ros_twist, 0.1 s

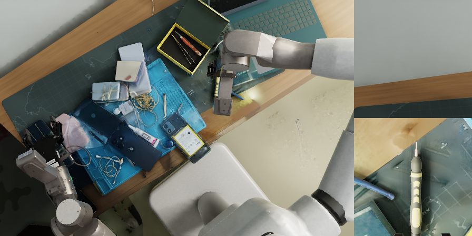R 395 -276 78, 1 1 -100, 72 69 1, 36. L 573 226 198, 95 -17 -28, -18 -98 1, 70. Camera 288 -21 1093, 8 -7 -99, -62 -79 0

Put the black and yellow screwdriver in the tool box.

right_twist: {linear: {x: -0.027, y: 0.027, z: -0.142}, angular: {x: 0.00, y: 0.00, z: 0.00}}
right_gripper: {position: 0.024}
left_twist: {linear: {x: 0.000, y: 0.000, z: 0.000}, angular: {x: 0.00, y: 0.00, z: 0.00}}
left_gripper: {position: 0.070}
